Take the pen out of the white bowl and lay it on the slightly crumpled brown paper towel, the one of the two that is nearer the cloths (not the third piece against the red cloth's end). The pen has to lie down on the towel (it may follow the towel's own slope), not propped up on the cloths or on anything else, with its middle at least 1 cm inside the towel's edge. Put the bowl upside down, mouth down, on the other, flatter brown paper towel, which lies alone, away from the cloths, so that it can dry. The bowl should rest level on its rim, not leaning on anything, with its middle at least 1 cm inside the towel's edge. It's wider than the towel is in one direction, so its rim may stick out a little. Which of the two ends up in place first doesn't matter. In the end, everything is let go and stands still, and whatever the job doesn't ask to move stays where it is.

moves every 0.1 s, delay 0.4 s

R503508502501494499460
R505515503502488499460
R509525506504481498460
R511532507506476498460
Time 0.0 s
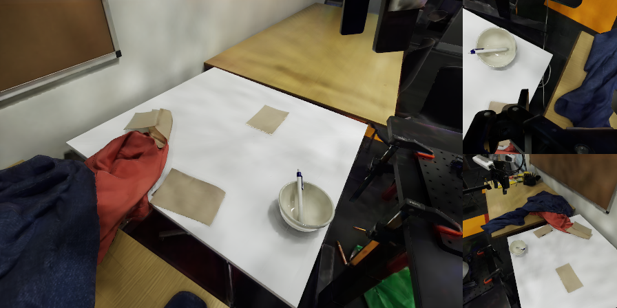C544 R533521303520596483487485402088e634418311

R511535508506474498469
R510536508506473499478
R510535508506472499488
R510535509506472499500
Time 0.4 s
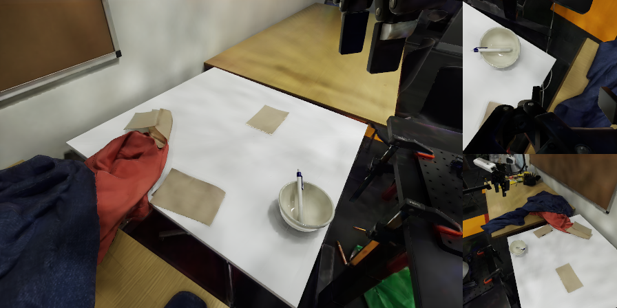C544 R536526304524596488500487401055e632419311

R510534508506471499500
R510534508506471499500
R510534508506471499500
R510534508506472499500
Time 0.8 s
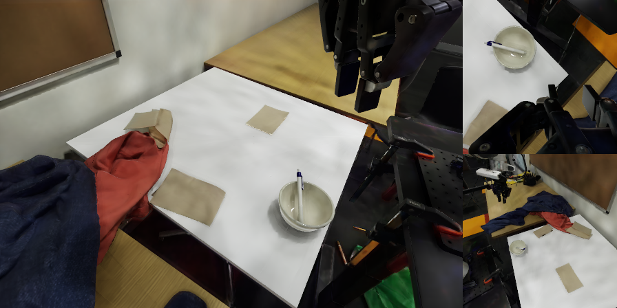C544 R539537306528596500526493404033e628419311

R510534508506472499500
R510534508505472499500
R510534508505471499500
R510534508505471498500
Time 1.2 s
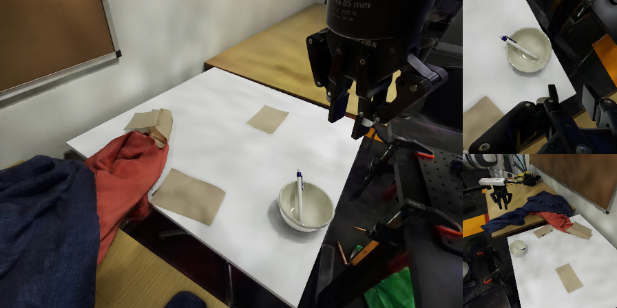C544 R542547308529595514552497415033e625420310

R511535509505471498500
R510536508505472498500
R510538509505472499500
R510540509505472498500
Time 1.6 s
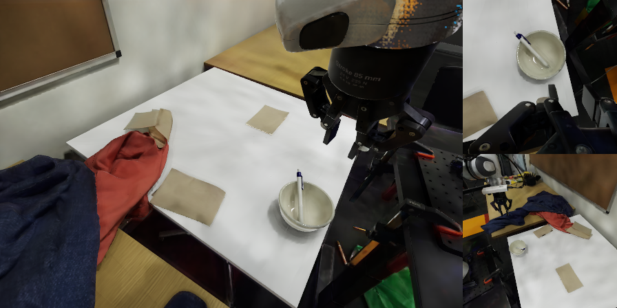C544 R546558311525593527573500432033e621421310

R511543510504472498500
R510544511504473498500
R507535509502480499500
R507535510502484499500
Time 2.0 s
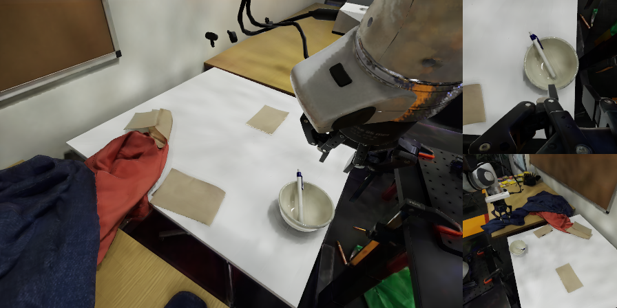C544 R549569314518590539589502455033e616423310

R505535511502485500500
R504535511503486500500
R504531508502489500500
R503527506501492501500
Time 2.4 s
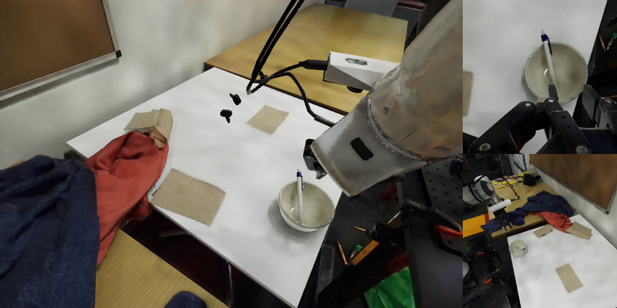C544 R552581318511588546597500478033e609426311

R501522505501493501500
R499518505501495502500
R497516504500496502500
R496514502500497502500
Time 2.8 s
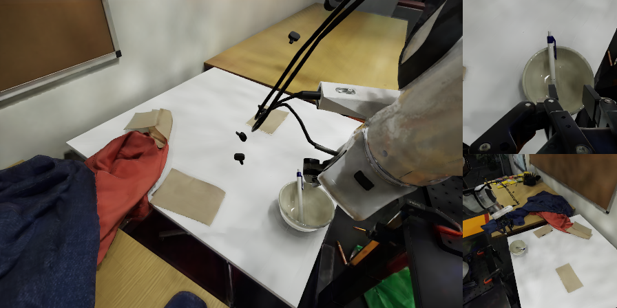C544 R554590322506587549600499491033e603430312

R495512502500497502500
R495511502500497502500
R495511502500497502500
R495511502500497502500
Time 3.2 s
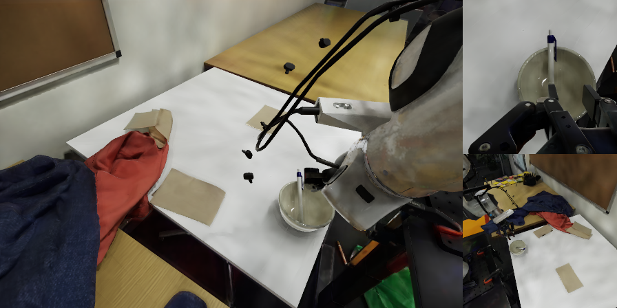C544 R556595323504586550600498496033e599433312

R495508500
R494506499
R494503498
R493502498
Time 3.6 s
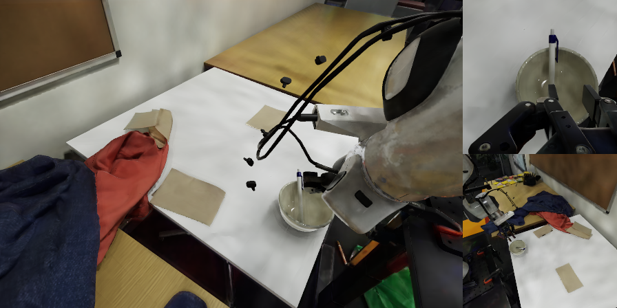C544 R556597325502586551600498499033e597435312

R494501498
R494501499
R496501499
R497501499
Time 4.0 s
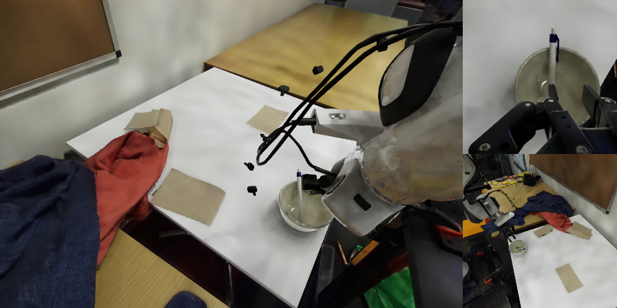C544 R556599325502586551600498500033e596436312

hold
hold
hold
hold
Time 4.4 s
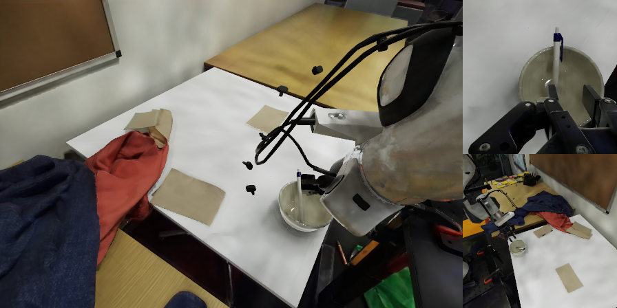C544 R555599325500586551600500500033e595436312

hold
R500510507
R500521513
R500532518
R501538520
R500531514
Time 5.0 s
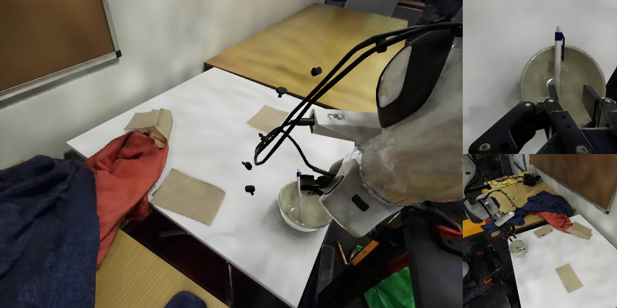C544 R554599325500586551600500500033e594437312

R499529512
R497526511
R497524511
R498519509
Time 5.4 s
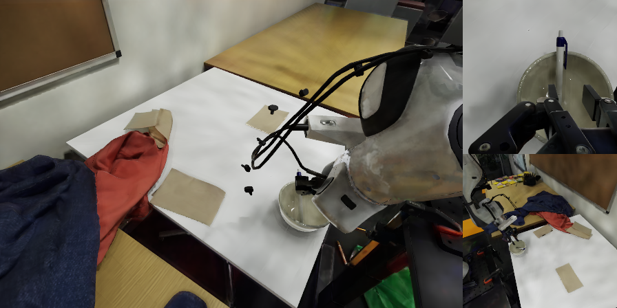C544 R555607330500586551600500500033e589442313

R498517507
R498514506
R498512506
R499511506
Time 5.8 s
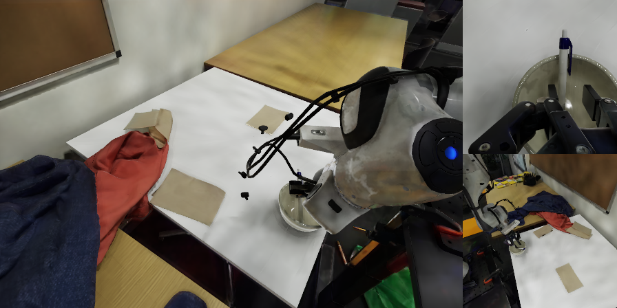C544 R555614334500586551600500501033e584448314

R499511505499500500500
R499510505
R500510505
R500508503
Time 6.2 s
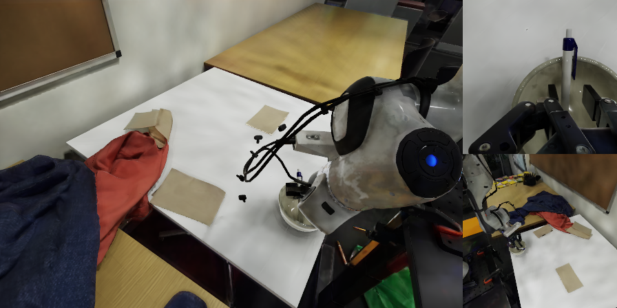C544 R555618336500586551600500501033e581451314

R500505502
R500503501
hold
hold
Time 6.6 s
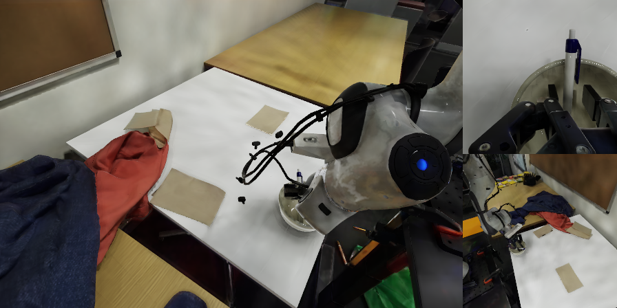C544 R554620337499586552600500501033e580453315

hold
hold
hold
hold
R499500497
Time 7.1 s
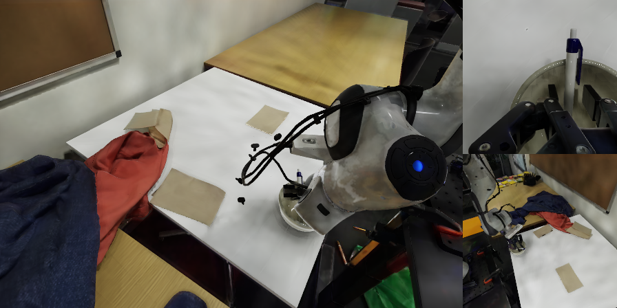C544 R554621337499586551600500501033e579454315

R499500498
hold
hold
hold
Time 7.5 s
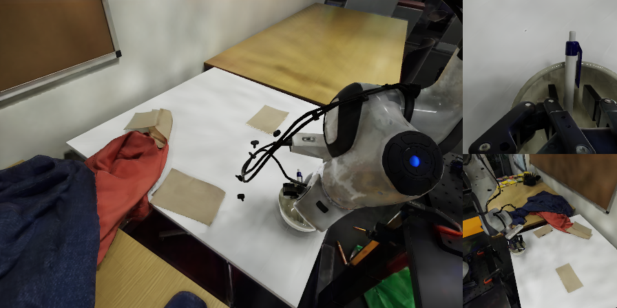C544 R555621337500586550600500500033e579454316

hold
R500500501500500499466
R500500501500500499466
R500500501500500499469
R501500500500499499479
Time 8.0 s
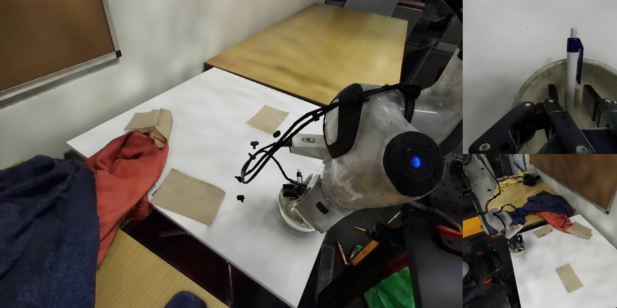C544 R554621337499586550600500501033e579454316

R501500500500499499489
R501500500500500499489
R501500500500500500489
hold
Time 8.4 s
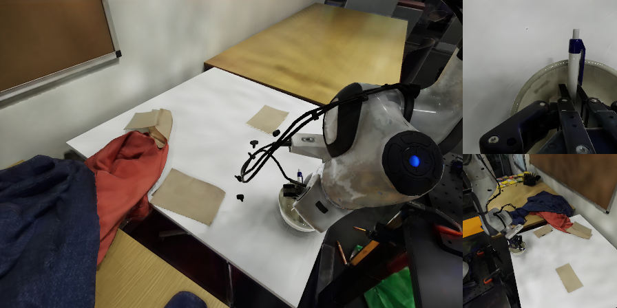C544 R554621337500586550600500501011e579454316

hold
hold
hold
R501491501499506501490
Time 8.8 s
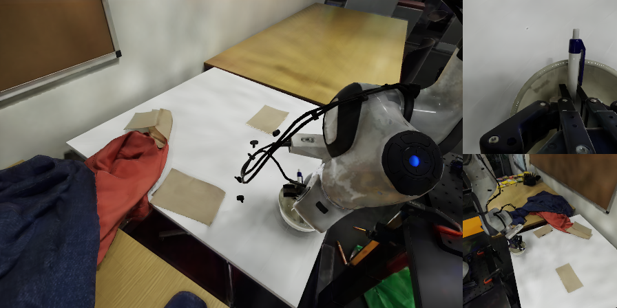C544 R554621337500586550600500501011e580454317

R501482502498511503490
R500471504497517505490
R500461505495521506490
R499456504494523507490
R498455504494523507490
R494460502494523508490
R490466500494524508490
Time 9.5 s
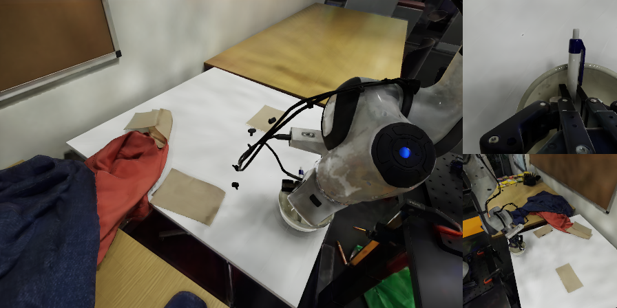C544 R554618338504587549599503486011e582451318

R484475498494524507490
R479481497494524507490
R472488497494523507490
R466492498495523507490
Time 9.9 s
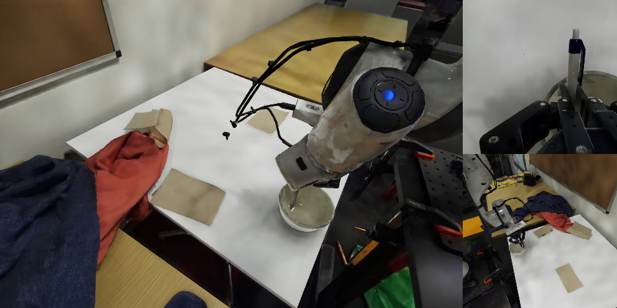C544 R550608340509590542592509461011e588444322

R463496498495523507490
R462499498495524507490
R462502499496524506490
R462504499496525506490
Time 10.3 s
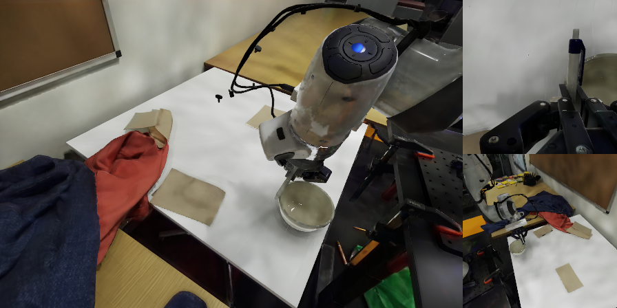C544 R543604340513593533578511439011e590442325

R461505498496526506490
R461505498496526506490
R461505498496526505490
R461504498496527505490
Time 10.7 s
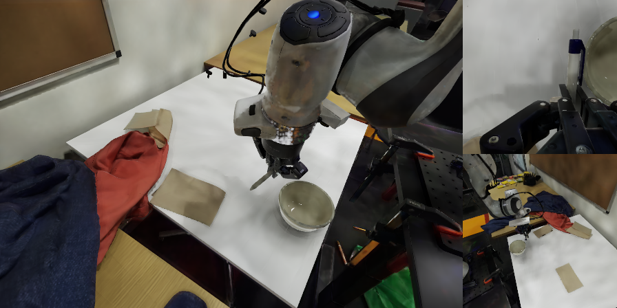C544 R532603340512596524561512422011e589444328

R460504498496527505490
R460505497496527505490
R459507497496526505490
R459509497496526505490
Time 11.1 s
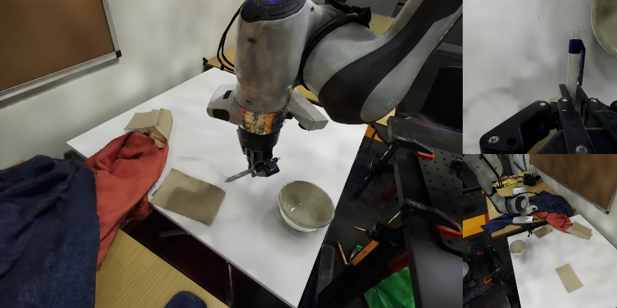C544 R522603339511598517541511410011e587447330

R457514497496527505490
R455518497495527505490
R455526497496524504490
R456532496496521503490
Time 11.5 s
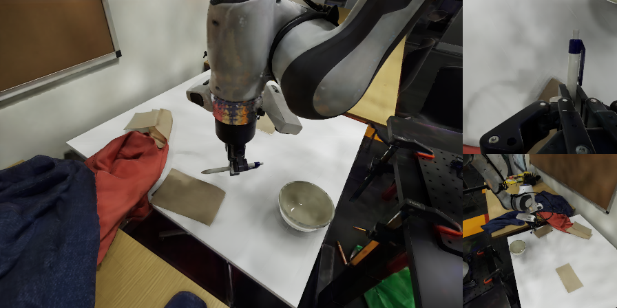C544 R509604339507599509513508401011e583453332

R460535496497518503490
R467536496498514502490
R474534496499510501490
R479530495500508501490
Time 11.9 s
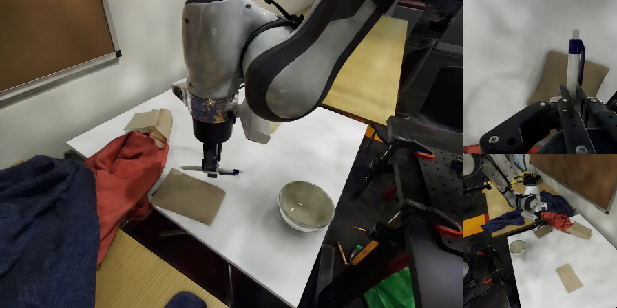C544 R498607339503600503491503400011e579460334

R483523495500506501490
R488519495501504501490
R491516496501503500490
R493514497
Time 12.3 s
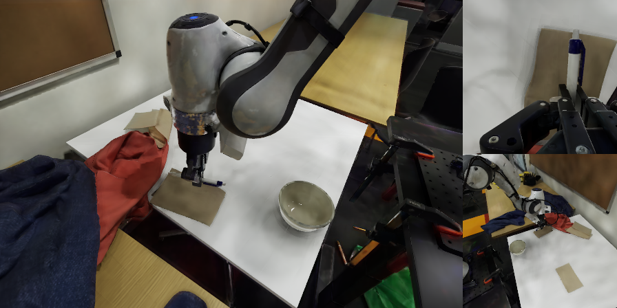C544 R490618339501600499478499402011e574471335

R494513497
R495513497
R495512497
R495512496
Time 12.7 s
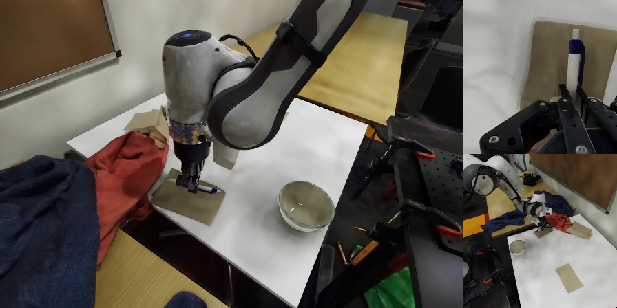C544 R488622339501600498476498403011e573477336

R496509497
R496506497
R496504497
R496503497
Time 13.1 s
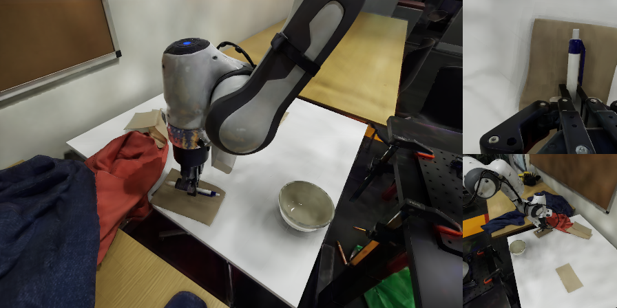C544 R488625339501600498476498403011e572479336

R496502497
R497502498
R498502499
hold
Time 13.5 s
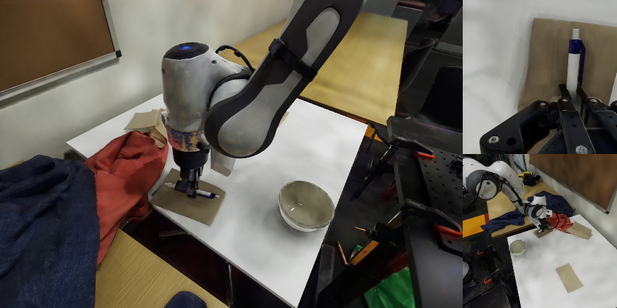C544 R488626339501600498475498403011e571481335

hold
R501500502
hold
hold
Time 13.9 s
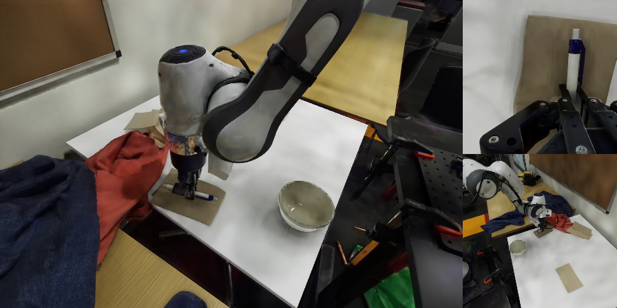C544 R487627338501600500475500403011e571481334

hold
hold
R501500499500500500514
R501500499500500500510
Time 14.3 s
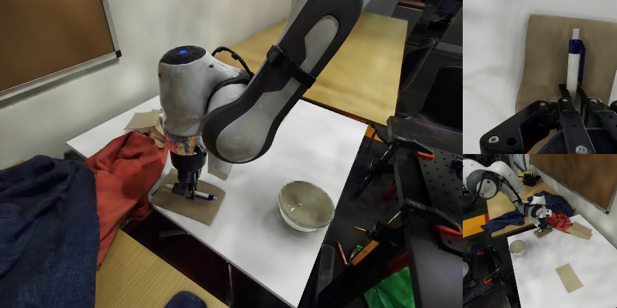C544 R487627338501600500475500403011e571481333

R501500499500500500510
hold
hold
hold
hold
